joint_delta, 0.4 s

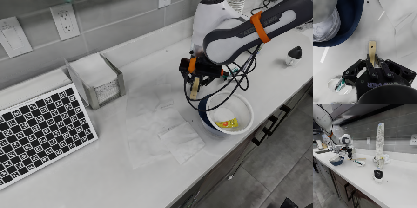R joints -3 32 13 -104 -11 135 71, 641 93 18, -1 -1 -100, 82 57 -1, 25. Camera 262 607 590, 52 -43 -74, -62 -79 2

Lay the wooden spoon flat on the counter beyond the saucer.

R498509501507501504497475
